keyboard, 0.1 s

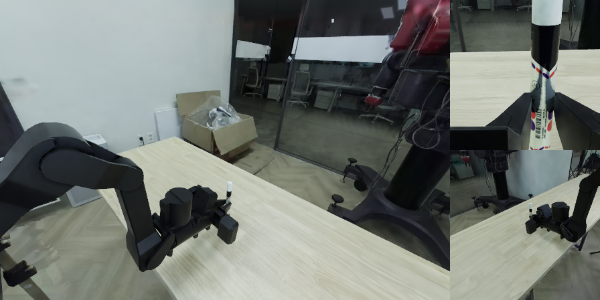R 20 387 403, 68 16 72, 73 1 -69, 12. Camera 462, 2 45 89, 100 -5 0

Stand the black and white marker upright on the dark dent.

> f1 x5
